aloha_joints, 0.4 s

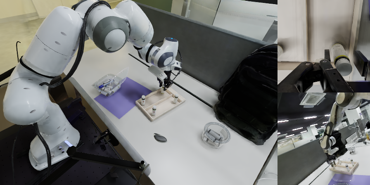R joints -17 46 14 -97 -13 140 8, 666 -54 62, -2 0 -100, 11 99 0, 38. Camera 43 -510 753, 47 54 -70, 75 -66 0
[-0.295, 0.797, 0.241, -1.688, -0.230, 2.440, 0.144, 0.46]

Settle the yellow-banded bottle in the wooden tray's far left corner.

[-0.277, 0.813, 0.221, -1.677, -0.229, 2.468, 0.147, 0.46]
